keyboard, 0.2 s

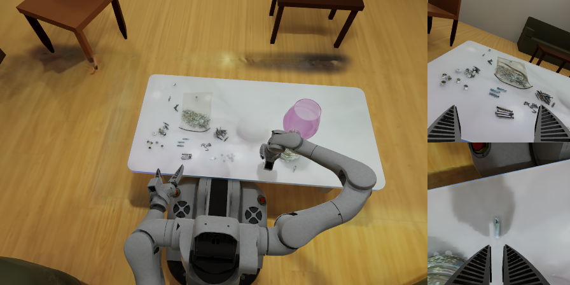R 292 1273 585, 5 97 23, -97 -1 26, 18. L -202 1201 492, 10 39 92, 94 -33 3, 119. Camera 1333, 1 88 47, 100 -1 0

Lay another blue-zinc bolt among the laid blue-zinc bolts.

R> a2 f13 s4 z2 L> x1
